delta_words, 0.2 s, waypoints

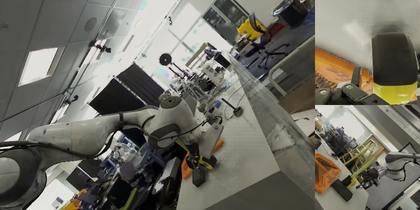R -101 351 737, -26 84 48, -85 4 -53, 88. Camera 408, -8 7 99, 66 75 0

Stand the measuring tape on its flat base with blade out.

R right 2 down 11 away 8 tipright 2
